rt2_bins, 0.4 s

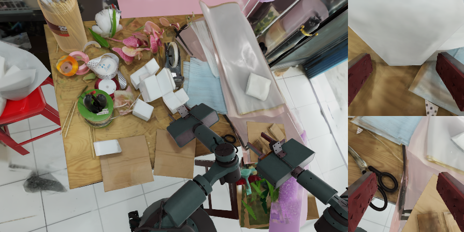R 405 -228 112, 75 16 -64, 32 -94 14, 53. L 574 -10 29, 63 7 -78, 36 -91 21, 56. Camera 407 221 721, 21 -28 -94, -24 -94 23

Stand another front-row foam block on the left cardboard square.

0 128 128 128 128 128 128 97 132 129 127 127 127 129 182
